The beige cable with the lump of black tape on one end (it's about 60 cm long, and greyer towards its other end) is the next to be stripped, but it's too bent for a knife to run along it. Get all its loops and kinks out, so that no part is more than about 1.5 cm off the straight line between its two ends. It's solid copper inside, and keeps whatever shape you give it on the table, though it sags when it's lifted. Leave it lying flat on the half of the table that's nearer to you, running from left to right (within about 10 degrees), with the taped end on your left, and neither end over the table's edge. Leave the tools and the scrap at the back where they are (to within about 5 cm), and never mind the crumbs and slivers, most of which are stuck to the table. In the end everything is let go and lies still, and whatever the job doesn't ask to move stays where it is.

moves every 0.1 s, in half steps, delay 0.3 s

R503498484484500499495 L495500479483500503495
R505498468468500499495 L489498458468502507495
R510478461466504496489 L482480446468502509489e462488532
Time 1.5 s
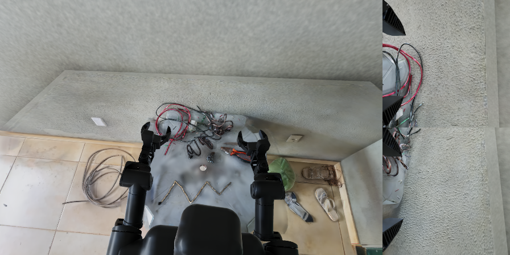C563 R575757380493522597600502507095e575759238 L462760389522524595597501477095e438760248

R509480457466504496490e527484557 L481482440468504509490e463486541
R504482454468506497485e516484561 L482488434468506511485
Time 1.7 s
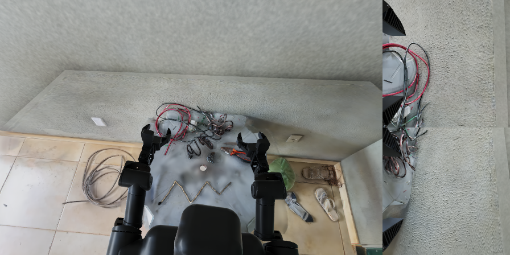C563 R574760378492529595600503507094e575759238 L462763387522531593597500477094e438760248

R510486453468508495489 L487488433470506509489
R499488471482504499493 L492486460483504505493
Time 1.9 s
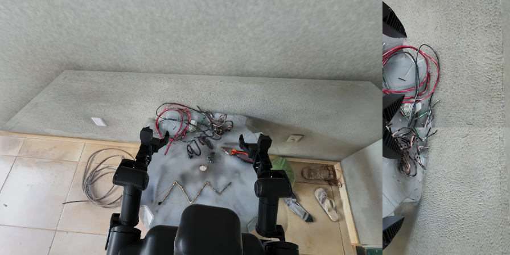C563 R575759373494545589600503505088e577758244 L460762379522546586597500476088e434759253

R510500461474510498490e568466540 L481494458480502509489e407454535
R508504449466514498492e555466546 L481506440472504510492
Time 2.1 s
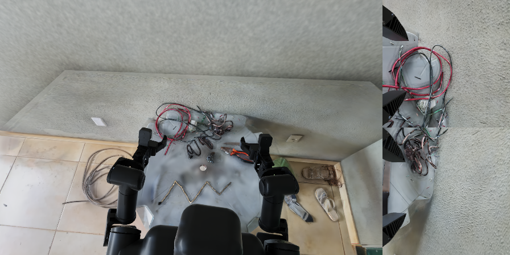C563 R575758368496555583600502503080e580756250 L459762371522557579596499473080e431757257

R506506454470512499493e549470534 L481506444474504510493e409446525
R505508444465516500489e550470529 L479508432470506511489e413442524
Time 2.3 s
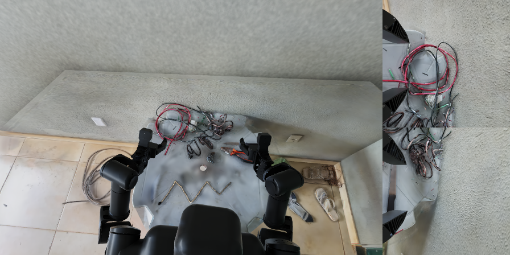C563 R574758365497560580600502501075e584754253 L459761367523562575596500471075e425755260

R503514436459518501491e627432507 L483512420465508513491e400426518
R501518445465516500493e628428497 L486514435472506510493e412432508
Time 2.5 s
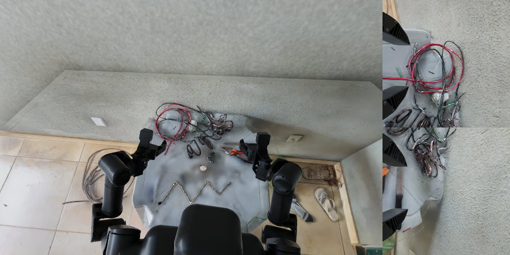C563 R574758362500565576600502498070e588752255 L459762363522567571595500470069e419751262

R502532441464518496489e634404498 L488520437474506512489e418428503
R484532447469516501491 L497524433474510512491
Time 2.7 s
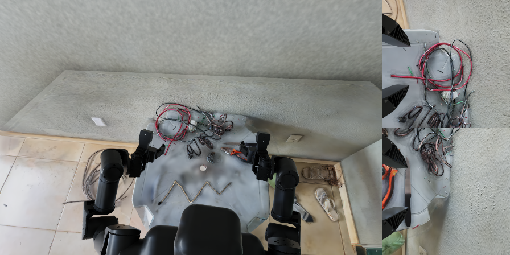C563 R573758358502571571600503494065e594749257 L458762357522573565595500468064e411746264

R488520464480510499493 L500518451482508509493
R484520465482512499490e553420521 L502518452483506507490e455440505
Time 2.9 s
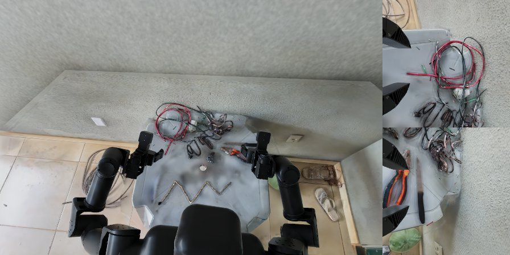C563 R573760353506579561599503486060e607741257 L457763351521580557594499466059e402739265

R477524458477518502492 L506522438478508509492e452428510
R485520465482512501494 L500518453484508510494
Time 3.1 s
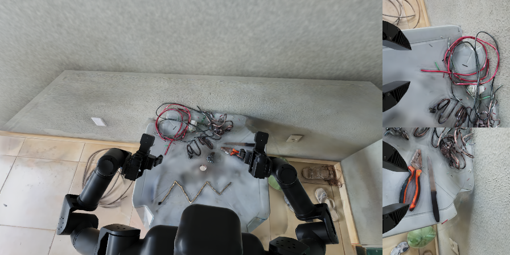C563 R572762349508584554598503481055e616734257 L457765345520584550593500463054e397734265

R483520467483514503493e516450525 L506520452484510510493
R476526460479524505494 L510524441480510511495
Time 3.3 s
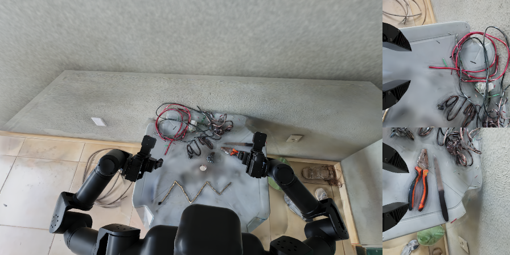C563 R570764344510589545597502474049e621725260 L458767339519588543592499461049e392728266

R481520470486514502500 L507518457485506508500e484458514
R479522470487514504500 L509520457487508508500e485458516
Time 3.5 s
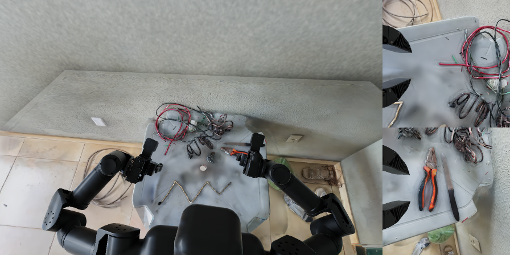C563 R568766341511591540596501471046e623720262 L458768335518591538591499459046e390724266

R472528461482524509500 L507524446484510512500
R479522470485516506500e496476524 L511522455487508506500
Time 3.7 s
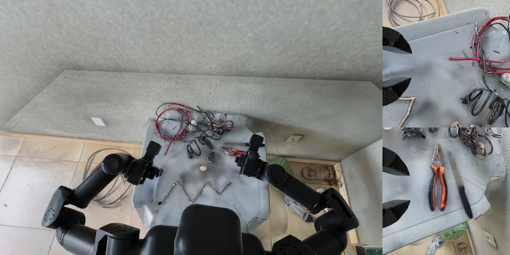C563 R566769337512594531592501462042e625714265 L459771328516594530590499455042e389721268

R476524474487516506500 L513522460487508506500
R469532467484526510500 L515528446484510510500e506490523
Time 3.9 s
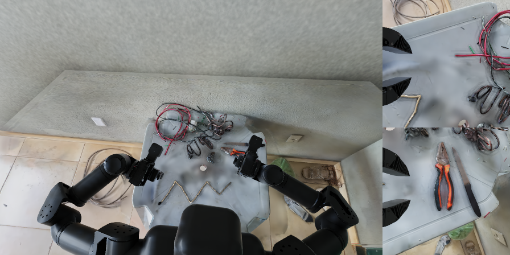C563 R563771334511596526589501455041e624713267 L459773324513596525588500453041e388717270

R473528467487518506500 L515522458487508506500e501480520
R476524472489514506500e493494515 L508518465491506507500
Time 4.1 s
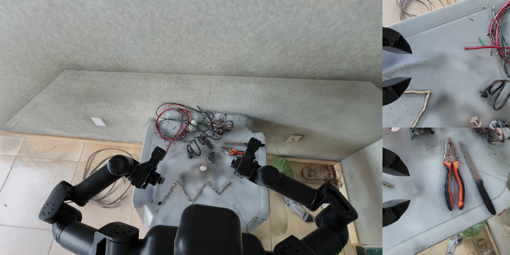C563 R561774331510597520586501449041e624711269 L460775319511597520587500451041e388717271

R476524476490518509500e491494515 L510520463490506509500
R476524476491518507500 L517524458487508506500
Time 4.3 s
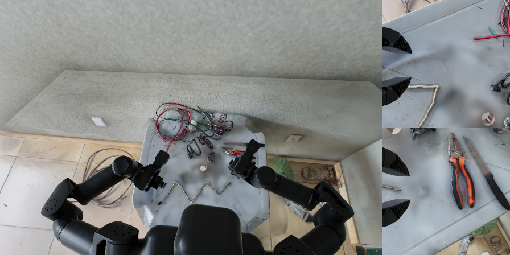C563 R558777327509599514581501442041e622712270 L462778314509599514585499448041e389717273

R485516483493510503500 L512514476493506503500e503484519
R484514485495508503500 L505512483495504503500e499476520
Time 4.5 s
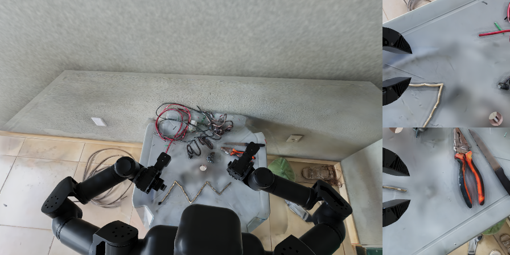C563 R556779325507599510578501437041e622712271 L463780311507599511585500447041e390716274

R486516484495510505500e498484514 L501508484495504505500
R485516483495510505500e499476518 L505510481495504505500
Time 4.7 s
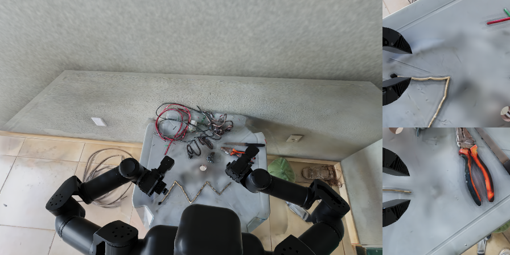C563 R554781323505600507574501433041e621713272 L465782307506600506583499445041e391717275

R493508493498508502500 L507510485495504503500
R491508492496506501500 L506510487e501482516
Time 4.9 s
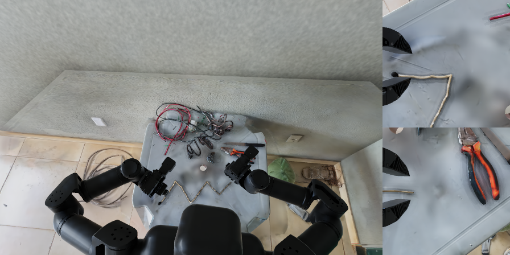C563 R552783322503600505571501430041e620713273 L465783306504600505582499443041e391715277

R489510490495506503500 L506508489498502502500e501476518
R491512490497506504500e498484512 L500506490497502504500
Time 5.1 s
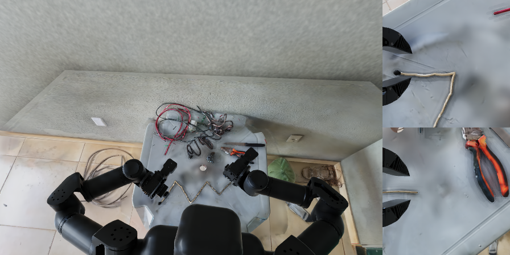C563 R551784320502600503569501427041e620711274 L465784304503600503582500442041e391715278

R491510492497506504500e498480514 L504506487495502503500
R496502497 L503504492
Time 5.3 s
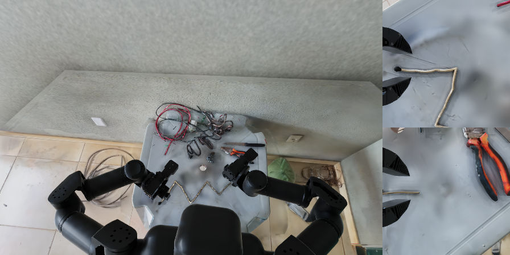C563 R550785320501600502567500426041e620711275 L466785302503600502581499442041e392714279

L502502498e500484512
Le498482510
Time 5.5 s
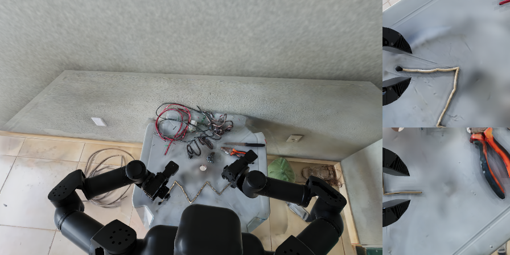C563 R549786318500600500565501424041e619710276 L466786301501600501581499441041e392713280

L496500501
hold
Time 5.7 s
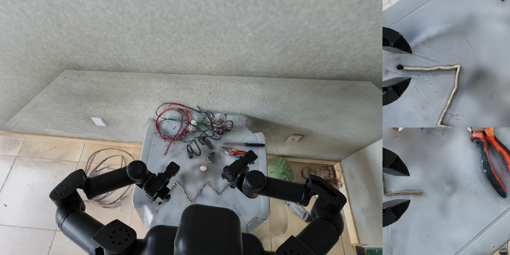C563 R549786318500600500565500424041e619709277 L467786300501600500581499441041e392713281

hold
hold
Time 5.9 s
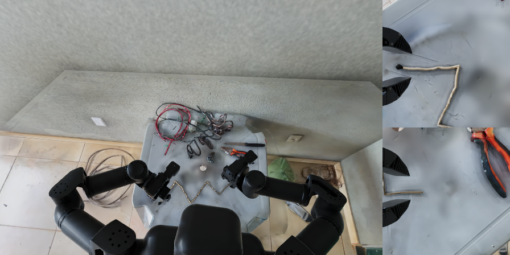C563 R549786318500600500565500424041e619709277 L467786301501600500581499441041e392712282

hold
R503518494 L501518492500502500500
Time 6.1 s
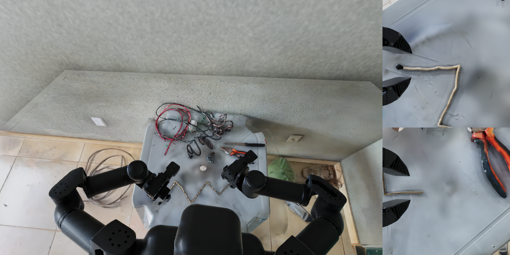C563 R549786318500600500565500424041e619709277 L467786301501600500581499441041e392712282

R508532491 L502532486
R510536487 L504534478498504500500
R510528489 L503526482
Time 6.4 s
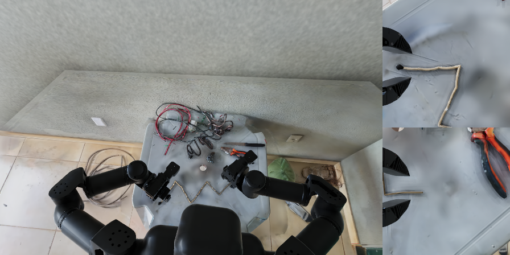C563 R549786318499600500565501424041e619709277 L467787301501600500581500441041e392712282

R505524493 L502522488e503494509
R503522496e497494506 L503520494e502490511
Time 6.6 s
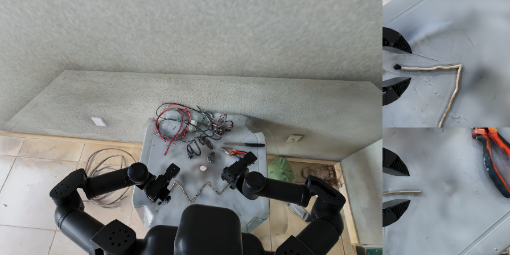C563 R549790317499600501565501424041e619710276 L467790299501600501580500440041e392713281

R502520498e497492508 L500516500
R504514501 L500516500
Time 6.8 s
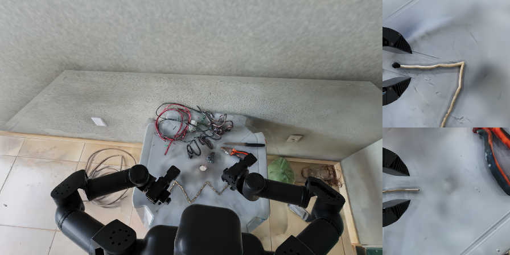C563 R550792317499600500565501424041e619711276 L467792298501600500580499440041e392713281

R502514500 L500516498
R500510500 L500512498
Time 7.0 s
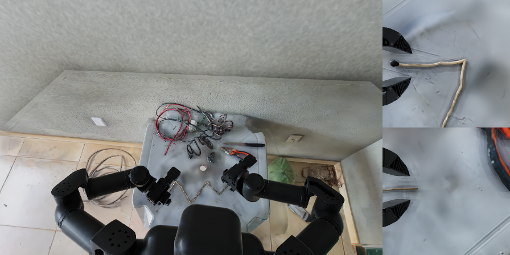C563 R550794316499600500565501424041e619710276 L467794298501600500579499439041e393713282

R500506498500500500460 L502506498500500500460
R500504498500502500460 L502502498500500500460e503494507
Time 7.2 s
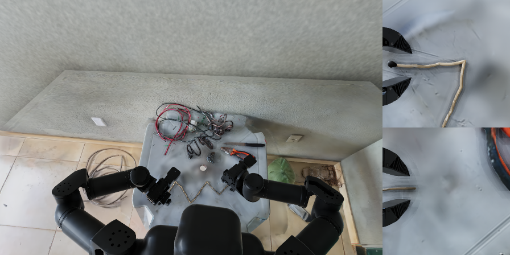C563 R550796317500600500565501424041e619710276 L467796298501600500579499439041e393713282

R500502498500502500469 L502502498500500500468e501494506
R500500500500500500487 L500500500500500500487
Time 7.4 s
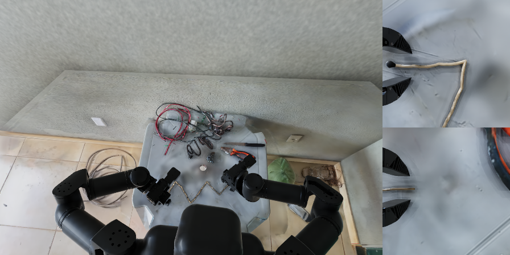C563 R550796317500600500565501424036e619710276 L467796298501600500580500439037e393713282

R500500500 L500500500
hold
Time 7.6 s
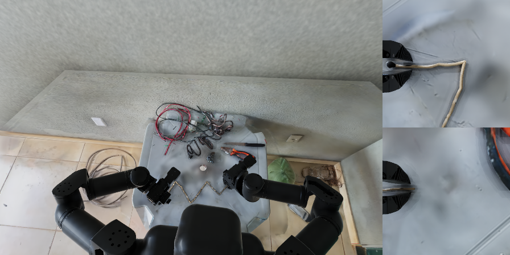C563 R550796317500600500564501423009e619710276 L467796298501600500580500439009e393713282

hold
hold
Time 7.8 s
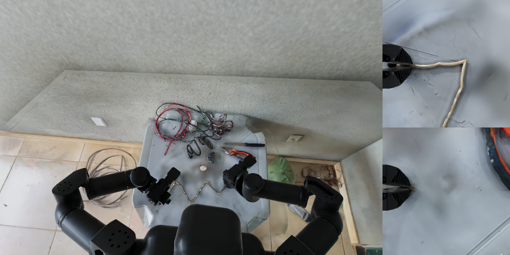C563 R550796317500600501564501423005e619710276 L467796298501600500580500439004e393712282

hold
R509490495500512500496 L493490505498516500496
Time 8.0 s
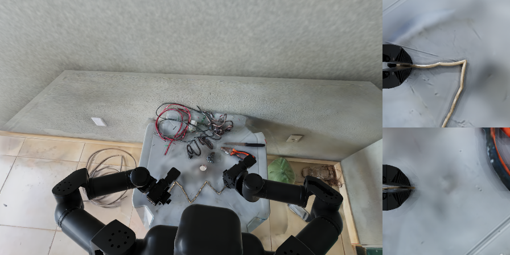C563 R550796317500600501564501423005e619710276 L467796298501600501580500440004e393712282

R519478493500524500496 L488478510498532500496
R526480490500528500496 L486480522500536500496
R530488489500528500496 L486488526502534500496
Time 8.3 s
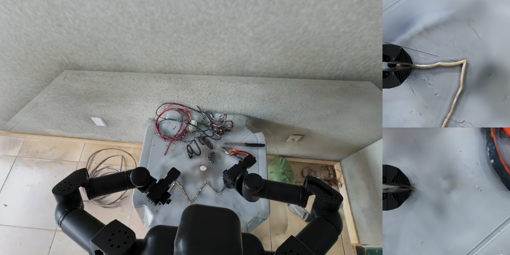C563 R550796317500600501563501422005e619710276 L467796297501600500578499438004e393712283

R537496484498528502496 L481494529502534500496
R541498484500528502496 L481496529500534500496
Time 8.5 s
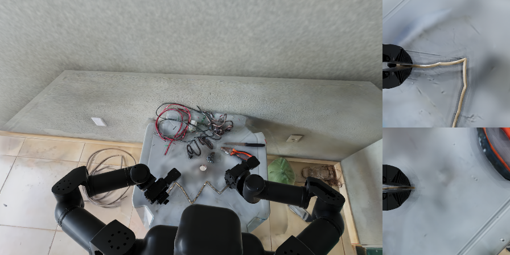C563 R553794316500600501555501417005e620710275 L465794298501600499570499428005e393711284

R545500485502528500496 L478496533500534500496
R543500483500528500496 L476496533502536498496e501488508
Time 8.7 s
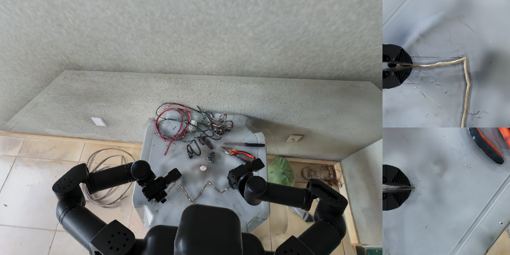C563 R556793315500600500546500411005e622710273 L463793300500600499560499420005e394710286

R548498482500530500496 L477498531502536498496e493474505
R549498484500528500496 L475492530502536500496
